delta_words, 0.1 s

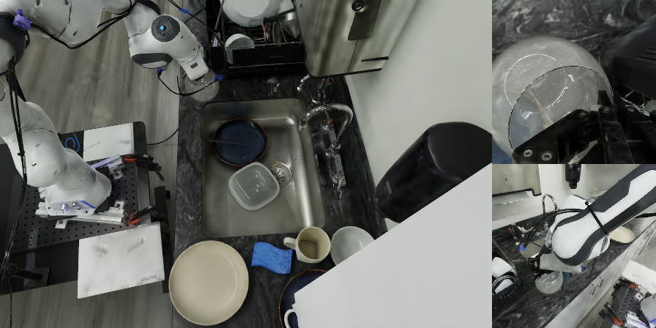R -149 849 812, 18 88 45, 34 -48 81, 6. Camera 974, -1 89 45, 100 1 0

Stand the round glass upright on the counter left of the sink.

R left 31 up 8 away 24 tipaway 1 ccw 1 tipright 1 close 6
